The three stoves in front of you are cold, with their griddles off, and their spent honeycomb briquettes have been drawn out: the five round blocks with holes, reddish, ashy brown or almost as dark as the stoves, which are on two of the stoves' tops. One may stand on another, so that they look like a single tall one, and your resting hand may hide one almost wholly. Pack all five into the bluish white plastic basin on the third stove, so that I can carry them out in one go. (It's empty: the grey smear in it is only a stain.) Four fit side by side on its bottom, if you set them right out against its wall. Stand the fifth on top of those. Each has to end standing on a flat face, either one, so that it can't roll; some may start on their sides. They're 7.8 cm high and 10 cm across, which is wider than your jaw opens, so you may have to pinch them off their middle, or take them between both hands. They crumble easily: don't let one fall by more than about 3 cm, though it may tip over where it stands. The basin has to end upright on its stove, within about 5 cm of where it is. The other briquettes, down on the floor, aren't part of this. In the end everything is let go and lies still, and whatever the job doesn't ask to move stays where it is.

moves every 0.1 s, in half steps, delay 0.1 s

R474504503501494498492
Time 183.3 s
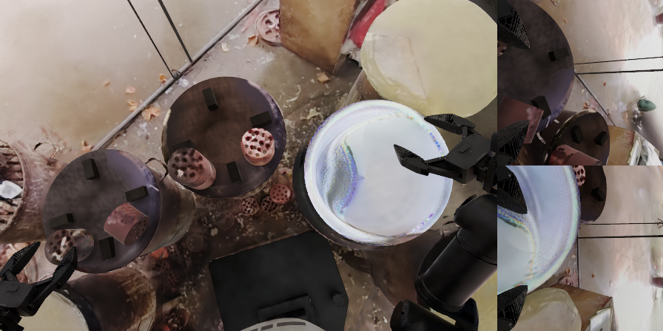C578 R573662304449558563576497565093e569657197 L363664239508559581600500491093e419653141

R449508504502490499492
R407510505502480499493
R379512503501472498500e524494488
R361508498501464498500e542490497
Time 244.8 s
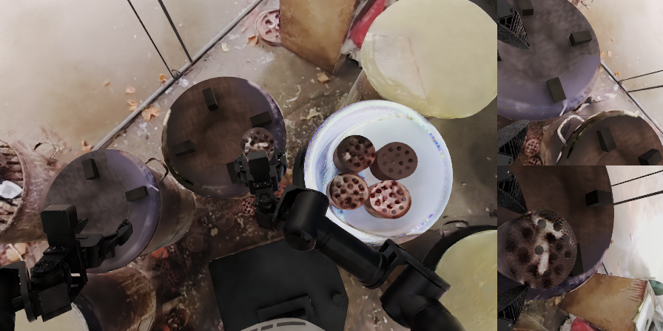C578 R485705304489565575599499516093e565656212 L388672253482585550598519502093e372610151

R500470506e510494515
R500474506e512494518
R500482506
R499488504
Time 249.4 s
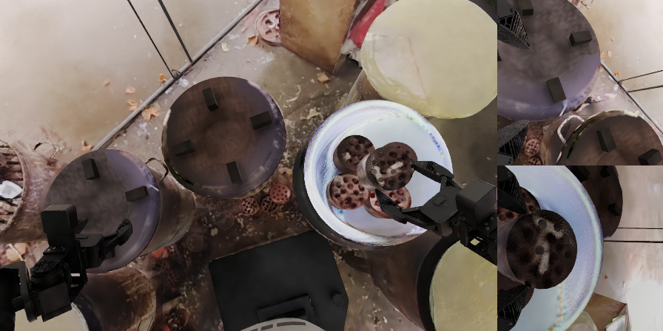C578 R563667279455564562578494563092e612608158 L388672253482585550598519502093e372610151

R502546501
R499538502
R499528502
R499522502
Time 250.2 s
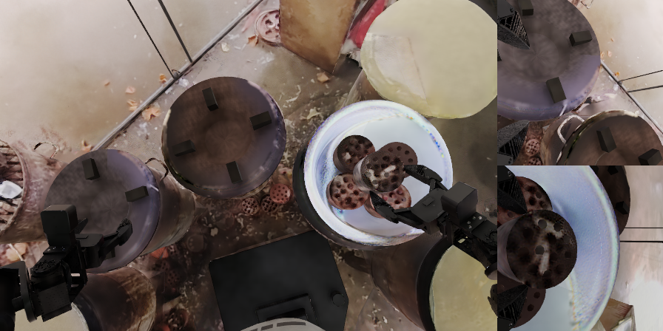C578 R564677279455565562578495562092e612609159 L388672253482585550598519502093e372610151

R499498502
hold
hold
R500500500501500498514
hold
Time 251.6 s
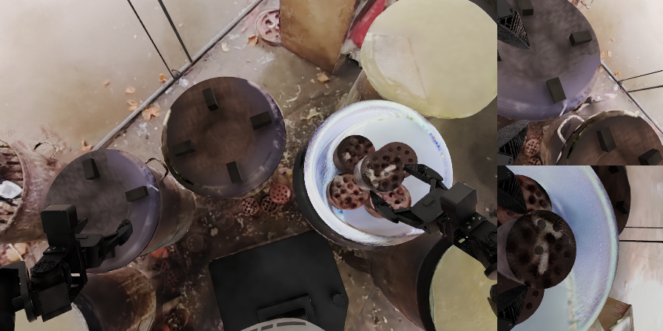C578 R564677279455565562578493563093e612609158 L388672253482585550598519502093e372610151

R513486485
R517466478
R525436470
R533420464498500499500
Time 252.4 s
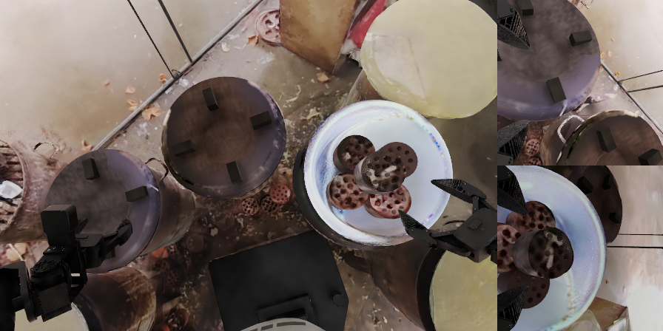C578 R573657265452564560576497565093e604598144 L388672253482585550598519502093e372610151

R521502479
R512502493
R506500500
R506500500
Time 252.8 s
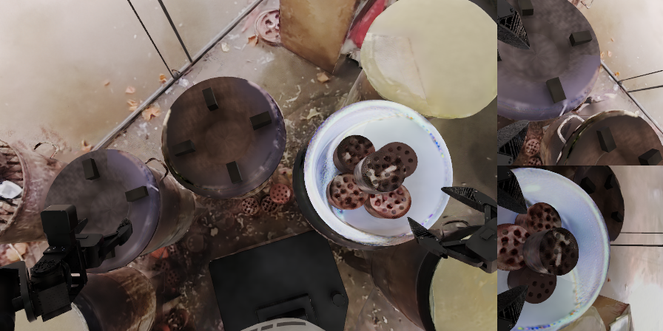C578 R575657262453565560577497564093e601595140 L388672253482585550598519502093e372610151

R504502499
R504502499
R504502499
R504502499
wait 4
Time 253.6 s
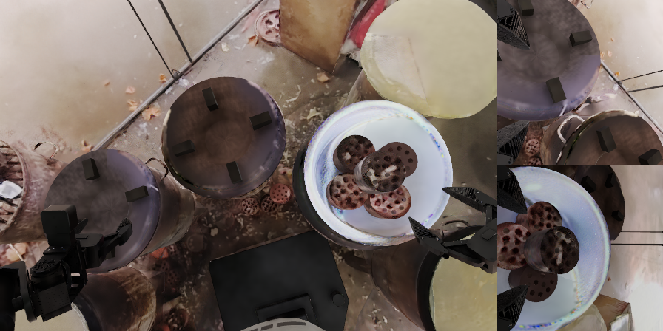C578 R576657262454566560577497564093e601595140 L388672253482585550598519502093e372610151

hold
hold
hold
hold
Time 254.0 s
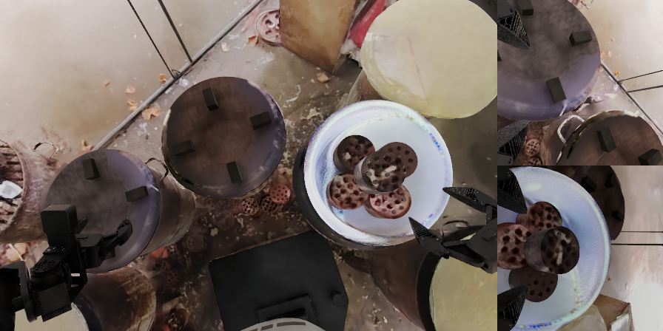C578 R576657262454566560577497564093e601595140 L388672253482585550598519502093e372610151

hold
hold
hold
hold
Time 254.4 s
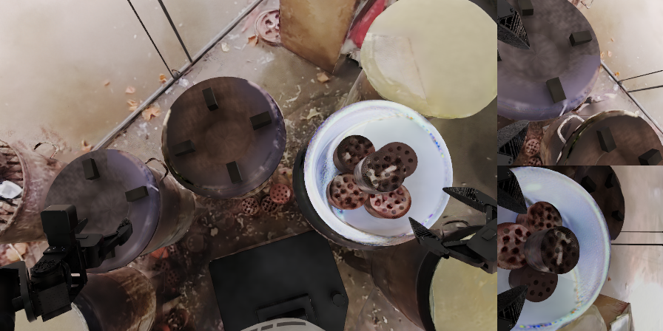C578 R576657262454566560577497564093e601595140 L388672253482585550598519502093e372610151

hold
hold
hold
hold
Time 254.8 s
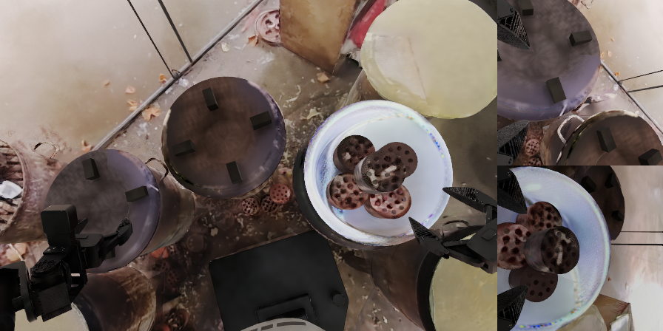C578 R576657262454566560577497564093e601595140 L388672253482585550598519502093e372610151

done
